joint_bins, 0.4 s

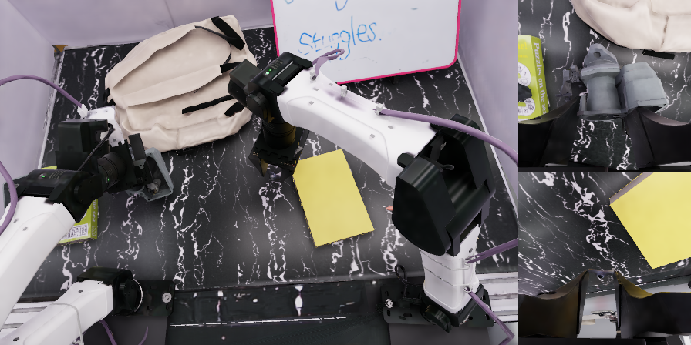R joints 46 121 104 -74 -1 66, 250 2 101, -1 0 -100, -34 -94 1, 37. L joints -4 62 38 -32 -11 -13, 250 311 94, 57 15 -81, 23 -97 -2, 63. Camera 9 -19 717, 36 8 -93, 2 -100 -8

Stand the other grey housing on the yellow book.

127 125 124 131 129 127 0 153 179 183 80 157 127 65
